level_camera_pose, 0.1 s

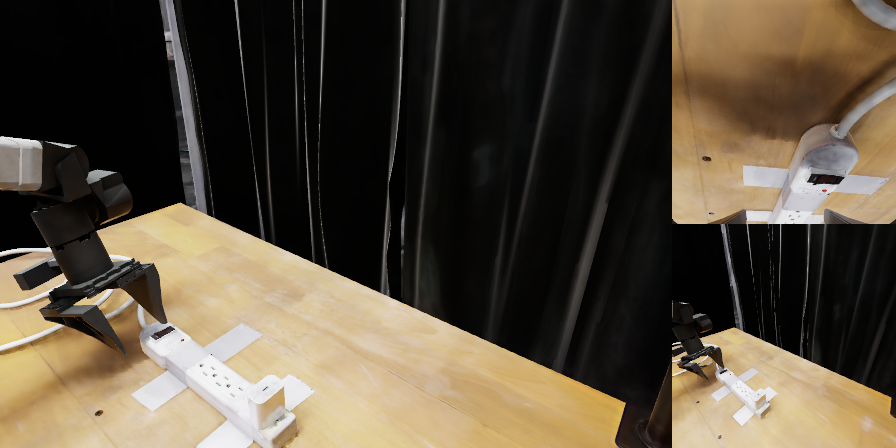R -259 389 470, 31 94 -13, 44 -2 90, 66. Camera 456, 0 43 90, 100 -1 0
R435597368531594487544498590066

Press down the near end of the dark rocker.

R434598368533594488547495588066
